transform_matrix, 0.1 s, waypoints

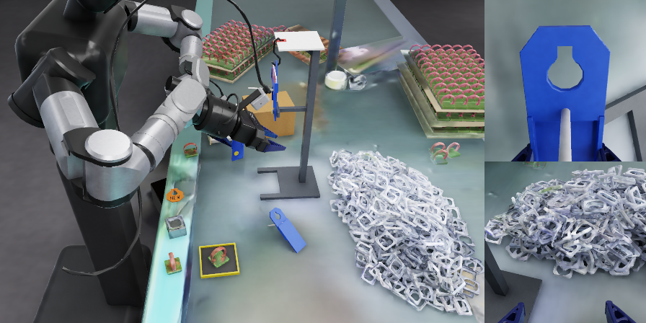R 493 -146 307, 83 25 -49, 29 -96 1, 55. L 383 130 101, 51 16 -84, 85 -22 47, 44. Camera 384 -1032 962, 1 78 -63, 100 -2 -1
right matrix: 0.465 0.295 0.835 0.493 0.149 -0.956 0.254 -0.146 0.873 0.007 -0.488 0.307; gripper: 0.055
left matrix: 0.111 0.853 0.511 0.383 0.961 -0.222 0.163 0.130 0.253 0.473 -0.844 0.101; gripper: 0.044

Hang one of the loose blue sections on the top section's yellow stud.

right matrix: 0.452 0.298 0.841 0.493 0.149 -0.955 0.258 -0.146 0.879 0.009 -0.476 0.308; gripper: 0.054
left matrix: 0.279 0.705 0.652 0.400 0.855 -0.491 0.164 0.114 0.436 0.512 -0.740 0.123; gripper: 0.030
